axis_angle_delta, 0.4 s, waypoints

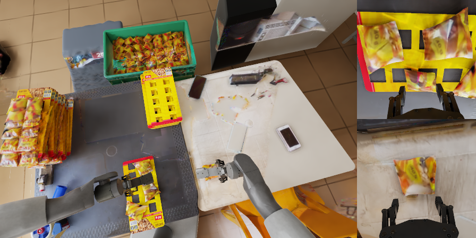R 466 -246 35, -2 6 -100, 96 29 0, 69. L 340 176 46, 0 -1 -100, -90 -43 1, 57. Camera 431 -52 907, 30 5 -95, 14 -99 -1

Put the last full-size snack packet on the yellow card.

right position: 0.0 0.0 0.0; rotation: 0.91 -0.42 0.06 0.1; gripper: 7.0
left position: 0.5 4.8 4.0; rotation: -0.71 -0.50 0.49 5.1; gripper: 7.2
